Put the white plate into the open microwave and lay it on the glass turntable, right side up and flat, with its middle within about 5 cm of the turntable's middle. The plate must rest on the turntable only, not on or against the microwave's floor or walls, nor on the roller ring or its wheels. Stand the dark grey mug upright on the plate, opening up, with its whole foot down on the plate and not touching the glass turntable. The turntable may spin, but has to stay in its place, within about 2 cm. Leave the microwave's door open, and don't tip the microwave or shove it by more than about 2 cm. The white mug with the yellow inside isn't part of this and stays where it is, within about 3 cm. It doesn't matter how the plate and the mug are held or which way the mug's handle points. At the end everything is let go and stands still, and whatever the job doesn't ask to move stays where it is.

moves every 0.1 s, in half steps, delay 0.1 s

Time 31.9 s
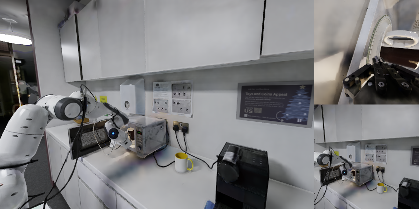C508 R440621525515553583509415552003e385523398

R498496496
R498496496
R498496496
R498496496
R498496496
R498494496500500500514
R498492496500500500513
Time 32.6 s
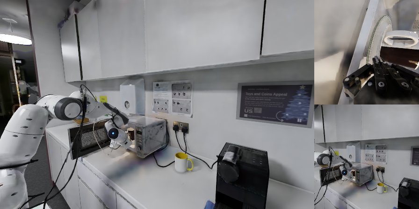C508 R440621525515553583509415552004e385522398

R498492496500500500520
R496500495499500502510
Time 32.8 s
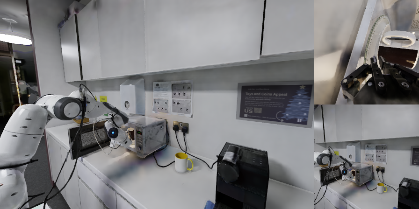C508 R440619525515552584508415552015e384522398

R492510483498500503507
R489518472
